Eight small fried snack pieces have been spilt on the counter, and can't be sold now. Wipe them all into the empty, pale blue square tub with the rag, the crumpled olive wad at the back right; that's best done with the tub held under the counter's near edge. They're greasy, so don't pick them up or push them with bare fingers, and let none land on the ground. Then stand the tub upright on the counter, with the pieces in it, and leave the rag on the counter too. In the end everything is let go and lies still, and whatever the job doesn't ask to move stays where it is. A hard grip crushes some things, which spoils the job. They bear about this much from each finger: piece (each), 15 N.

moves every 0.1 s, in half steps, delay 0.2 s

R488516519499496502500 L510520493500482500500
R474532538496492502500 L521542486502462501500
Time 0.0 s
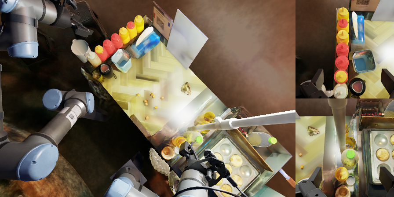C579 R544665230536587535567502426087 L427664362538587533567499426087

R456558569492484504500 L532564477503444500492
R445572584491480506500 L533570475504438501492
R443588600490478507500 L536574475504436501488
R445592604490478507500 L536574475504434501500
R460598607488476506500 L536574475504434501491
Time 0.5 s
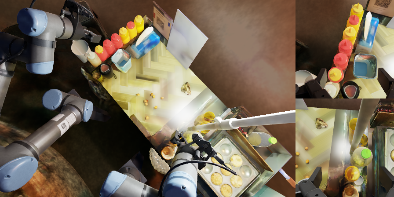C579 R537675242530589534574501433087 L432675359524586545588500453079

R470600607488474506500 L536576472503434500500
R491606606485470506500 L536576472503436500491
R501606606481466506500 L535576473504436501500
R522608601479464504500 L535576473503434502492
R533604599481464506500 L536574475503434502500
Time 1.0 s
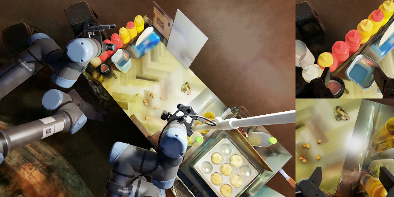C579 R530698266519594530586499449087 L440691353498585553600501503067

R548606593482464504500 L537572473503434500492
R552604594482464504500 L536572472504436501495
R555604591482464504500 L536572472504434501491
R555604593481466506500 L536574472504434501495
R555604591482466504500 L533566475504442501493
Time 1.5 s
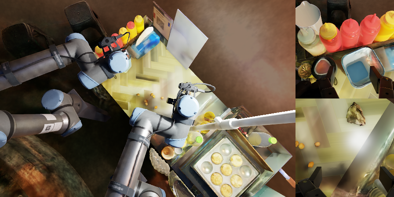C579 R538722287509598519597496475087 L448708347470583547585501552057

R556604592482466504500 L530558477503450500500
R553600587482466504500 L518532486502472501500
R551598585482468504500 L508514493500488500500
R538578566485476504500
R533560549490482503500
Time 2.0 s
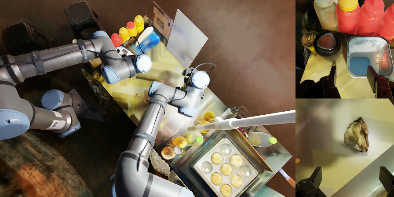C579 R551744308502600506600498502087 L454720342454582535560500580050

R517530525494490501500
R507514510
hold
hold
hold
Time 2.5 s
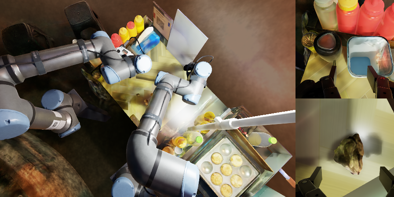C579 R556754316500600500599500513087 L454720342454582535561500580050

R502514504500512500500 L488522509500500500493
R502526507500522500500 L475542517500500500493
R502540507500520500500 L463564527500500500486
R500544503500508500500 L460566527500500500492
R500548500 L463566527500500500493
R500548500 L467560525
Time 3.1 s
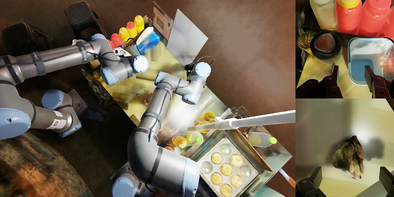C579 R556758317500600500600500504087 L449728345455582535561500580039

R500540500 L472550521
R500534500 L476544519
R500518500 L484526511
R500510500 L494512505
hold
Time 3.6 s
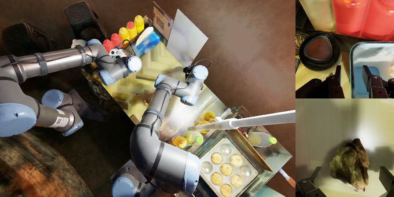C579 R556767317500600500600500504087 L443739350455582535560500580035

hold
hold
R500502500500500500460 L500500500500500500464
R500502500500500500460 L500500500500500500464
R500500500500500500460 L500500500500500500466
R500500500500500500460 L500500500500500500483
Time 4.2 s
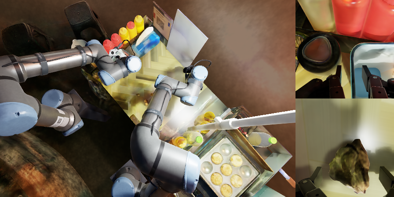C579 R556768317500600500600500504078 L442740350455582534561500580025

R500500500500500500460
R500500500500500500460
R500500500500500500460
hold
hold
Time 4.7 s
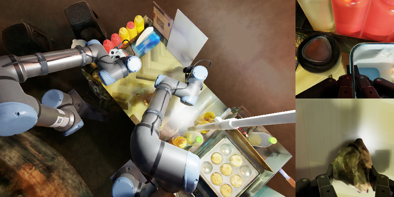C579 R556768317500600500600500504054 L442740350455582535561500580004

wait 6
L506478489
L511454478
L527446447500510500496
L535456426500520500496
L545472396500532500496
L547476383501536498496
L531484381501546498496
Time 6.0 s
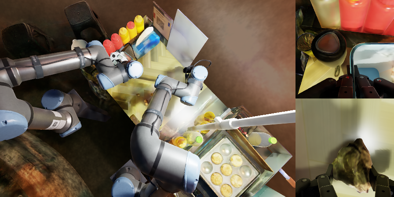C579 R556768317500600500600500504054 L447732340457582538566501575004

L512488390500554500496
L489494404500566500496
L478496409500572500496
R487476500 L467500413500578500496
R473452500 L467498413500578500496
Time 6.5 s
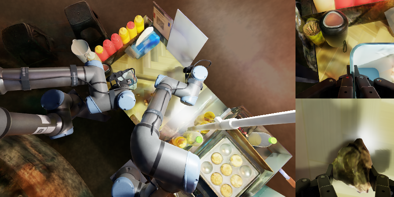C579 R556768317500600500600500504054 L451729316476582552591500542004

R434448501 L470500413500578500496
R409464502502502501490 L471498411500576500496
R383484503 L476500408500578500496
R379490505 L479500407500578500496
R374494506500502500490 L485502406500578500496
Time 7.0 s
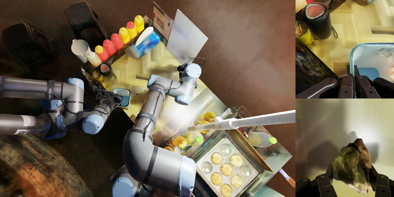C579 R544761317500600499600500503054 L444729296510582556599500483004

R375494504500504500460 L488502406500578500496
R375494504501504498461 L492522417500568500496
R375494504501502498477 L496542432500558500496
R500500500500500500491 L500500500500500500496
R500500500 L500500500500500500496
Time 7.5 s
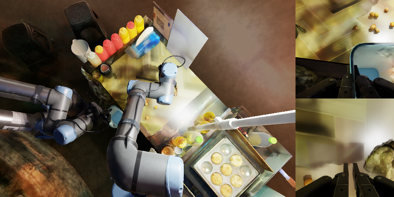C579 R516760317500600499600500501004 L441731276539582542573500432004

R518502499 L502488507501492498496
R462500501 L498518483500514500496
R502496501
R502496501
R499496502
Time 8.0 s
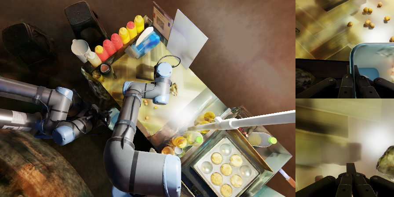C579 R513761317500600499600500501000 L441732275541582541570500429004

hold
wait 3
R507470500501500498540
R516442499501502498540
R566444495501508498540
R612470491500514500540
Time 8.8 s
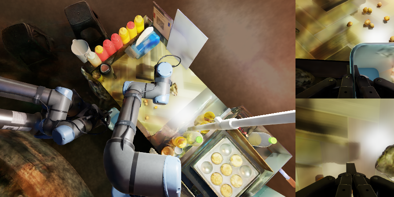C579 R513758318500600500600500501007 L441732275541582540570500429004

R620494490500516500540
R594502490500512500540
R548506493500506500535
R522506497500502500522
R500504500500500500509
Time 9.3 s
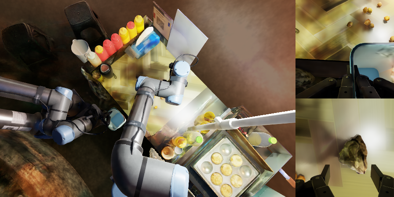C579 R533752316500600501600500492071 L441732275541582540570500429004

R500504500
R500504497
R500504497
R500504497
hold
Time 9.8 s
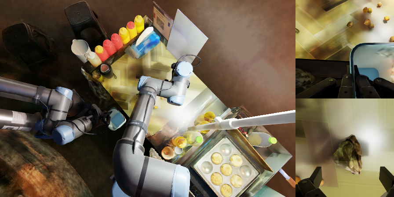C579 R534752316501600501600500492087 L441732275541582540570500429004

hold
R501524498
R503546500500498500500
R503564500
R503566500
R501560498
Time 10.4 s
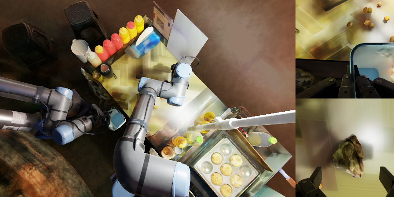C579 R534757316501600501600500492087 L441732275541582540570500429004

R501552498
R501528498
R501514498
hold
hold
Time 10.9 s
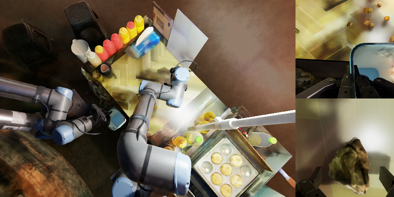C579 R535768316500600501600500493087 L441732275541582540570500429004

hold
R500500500500500500460
R500500500500500500460
R500500500500500500460
R500500500500500500460
R500500500500500500460
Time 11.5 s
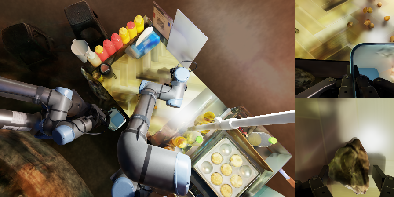C579 R535768316500600501600500493062 L441732275541582540570500429004

R500500500500500500460
R500500500500500500460
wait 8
R492478501 L500526500
R482456501 L500552500
R450450503 L501594498502504501496
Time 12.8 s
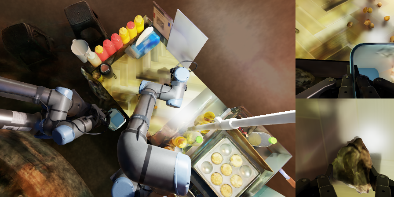C579 R535768316500600501600500493054 L441732275541582540570499429004

R425462507500498500490 L504612498
R401482506500496500490 L502632497500506503496
R395490507 L502632497
R391494506501496498490 L501630498499506502496
R390494508 L501624498
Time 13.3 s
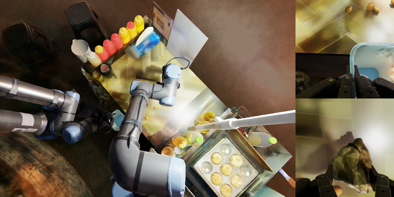C579 R521761316500600500600500494054 L442754274542582539569500427004

R390494508500496500490 L498600499
R390496508500496500490 L500580497502502501496
R392494507 L500540497
R394496506502496501490 L500520500
R412494507
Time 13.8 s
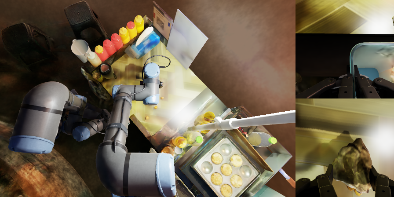C579 R496761318501600500600499497054 L442777274543582538567500426004

R428496503502496501490
R460496503
R482496501
R500496503
R500496503
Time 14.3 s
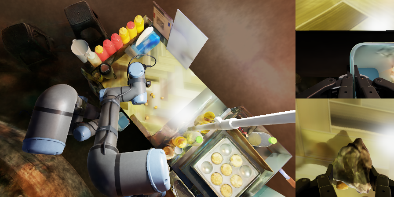C579 R480761318500600500600500499054 L442778274543582538566500425004

R500496503
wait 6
R500518500498502499490 L503500502
R500536500497504500490 L505500504
R496544495 L508498506
R494538488 L508498506
R483522470 L506498505
R474512458 L503500502
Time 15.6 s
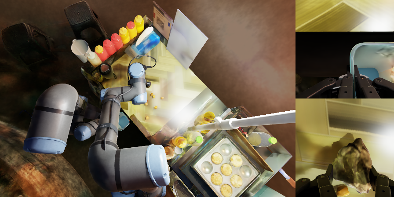C579 R480765319500600500600500498054 L443778275543582538566500425004

R461504439
R454500431
R450502423
R450500423
R453502423
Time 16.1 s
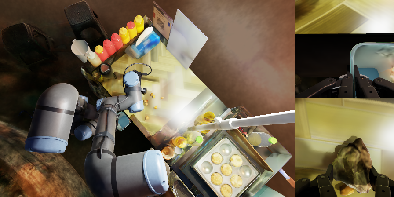C579 R472767307500600500600500497054 L443778275543582538566500425004

R450500423
R450500423
R450500423
R457500431
R462502437
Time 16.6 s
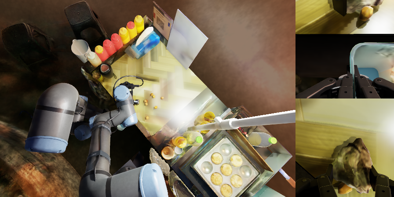C579 R461767290500600500600500497054 L443778275543582538566500425004

R483472462
R500446483
R553450492500518500490 L506500492
R592478486500538500490 L514500485
R633500479500558500490 L520498477
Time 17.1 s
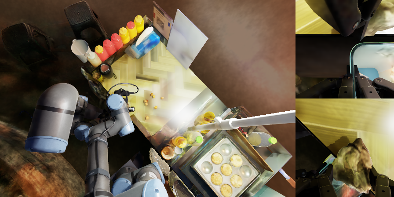C579 R457761280500600500600500497054 L444778275543582538566500425004

R643500479500562500490 L521498476
R650500477500564500490 L520498477
R647498477500564500490 L517500480
R622498481500554500490 L508500489
R599500484500544500490 L504500495
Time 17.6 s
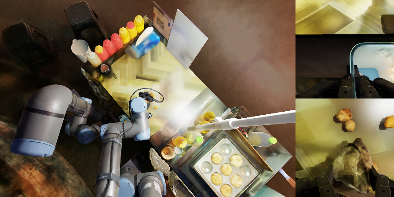C579 R486760276500600500589500455054 L448778271543582538566500425004

R552502491500522500490
R524502495498510499490
hold
hold
hold
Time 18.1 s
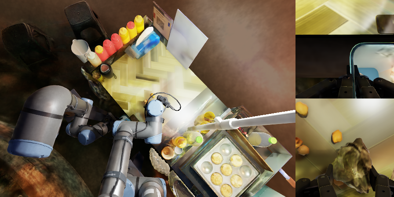C579 R502759274500600500576500435054 L449778270543582538566500425004

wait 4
R502522501 L517500480
R503544502 L534500461
R498550499 L547498447
R491538496 L541500451
R474518488 L525500469
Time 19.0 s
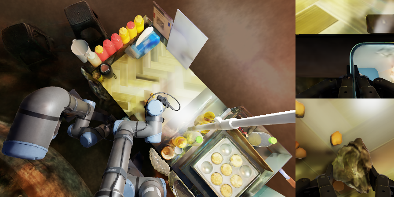C579 R502764274501600500576499435054 L452778266543582539566500425004

R461508486 L511500486
R444500481
R434498478
R426498475
R426498475
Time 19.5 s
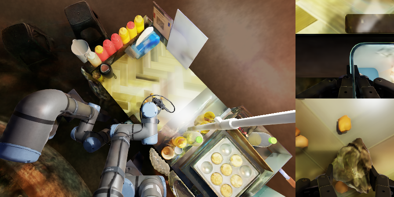C579 R494767271501600499576499435054 L456778261543582538566500425004

R426500475
R426500475
R434500478502498501490
R444498481
R469470495
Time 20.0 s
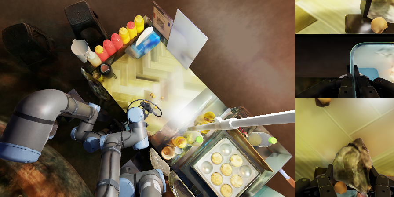C579 R478767266501600499576499435054 L456778261543582538566500425004

R487442508
R510448540500470500490
R518478563500442500490
R526500579500420500490
R525500581500422500490
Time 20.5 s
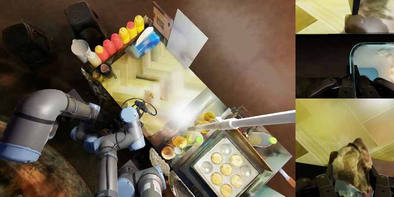C579 R473760268500600500582500443054 L456778261543582538566500425004

R526498579500420500490
R525500581500420500490
R526500579500420500490
R524500578500422500490
R524498578498422499490
